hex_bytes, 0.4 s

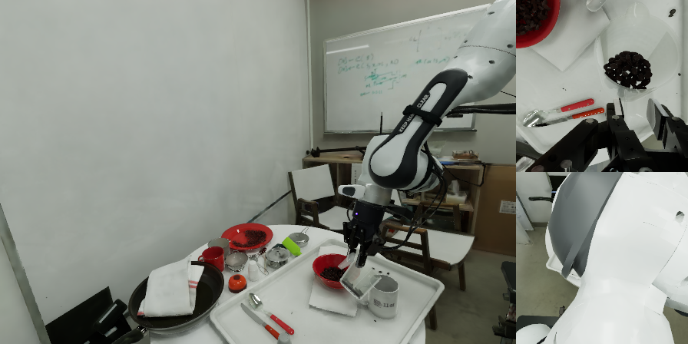R 234 426 596, -29 94 -17, 38 -5 -93, 27. Camera 639, -2 26 97, 100 7 0

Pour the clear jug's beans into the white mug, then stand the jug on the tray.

92787776172A52F62AFEB
